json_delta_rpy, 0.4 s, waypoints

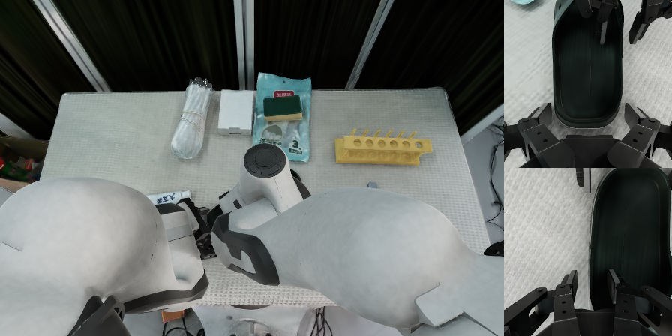R 410 -5 37, -1 0 -100, 80 60 0, 36. L 380 106 19, 37 -50 -78, -80 -60 0, 85. Camera 186 6 855, 40 1 -92, 5 -100 0

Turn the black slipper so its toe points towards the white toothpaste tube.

{"right": {"rotation": {"roll": 0.0, "pitch": 0.0, "yaw": 0.2}, "grip": 0.00}, "left": {"position": {"x": 4.7, "y": -5.6, "z": 0.6}, "rotation": {"roll": 0.0, "pitch": 0.0, "yaw": -0.1}, "grip": 0.99}}
